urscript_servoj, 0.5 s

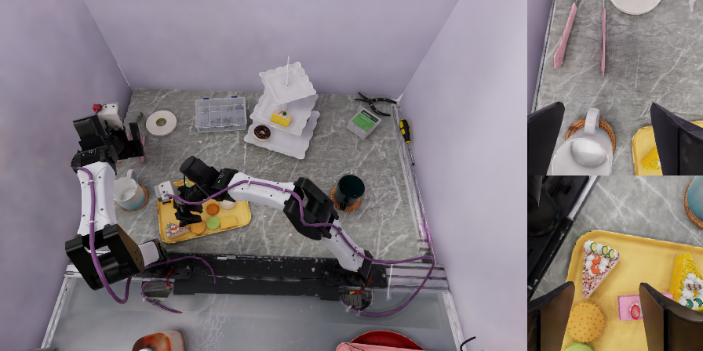R joints 66 130 103 -17 -41 -32, 144 255 94, -37 77 -52, 90 44 0, 64. L joints 24 71 60 -30 11 9, 326 423 193, 76 13 -64, 17 -99 0, 82. Camera -161 -13 972, 46 1 -89, 4 -100 1
servoj([1.1530, 2.2632, 1.7961, -0.2888, -0.7157, -0.5536]) # right
rq_move(74) # right
servoj([0.4229, 1.2377, 1.0449, -0.5230, 0.1893, 0.1634]) # left
rq_move(24) # left

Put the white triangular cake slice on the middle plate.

servoj([1.1840, 2.3208, 1.8549, -0.3280, -0.6943, -0.5703]) # right
rq_move(77) # right
rq_move(23) # left
